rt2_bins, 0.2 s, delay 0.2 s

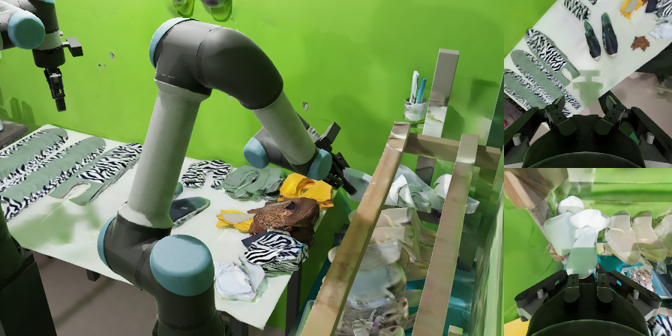R 556 -471 170, 3 -77 -64, -100 -4 0, 25. L 328 286 371, 0 0 -100, -64 -77 0, 85. Camera -633 -706 937, 78 35 -52, 41 -91 0

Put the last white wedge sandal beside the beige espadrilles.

0 128 123 130 131 128 129 255 128 128 128 128 128 128 0
